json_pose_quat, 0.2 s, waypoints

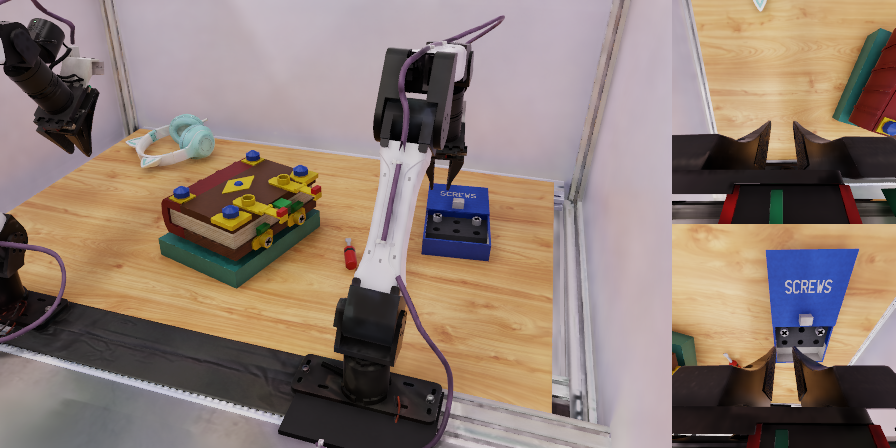R 469 -324 106, 29 2 -96, 11 -99 2, 25. L 263 324 181, 57 -1 -82, -1 -100 0, 35. Camera -556 -440 623, 81 26 -52, 30 -95 0
{"right": {"position": [0.469, -0.324, 0.106], "rotation": [0.000, -0.988, -0.057, -0.146], "gripper": 0.025}, "left": {"position": [0.263, 0.324, 0.181], "rotation": [0.002, 0.953, -0.003, 0.302], "gripper": 0.035}}

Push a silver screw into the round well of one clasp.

{"right": {"position": [0.467, -0.325, 0.088], "rotation": [0.011, -0.988, -0.064, -0.138]}, "left": {"position": [0.262, 0.324, 0.180], "rotation": [0.001, 0.954, -0.002, 0.301], "gripper": 0.037}}
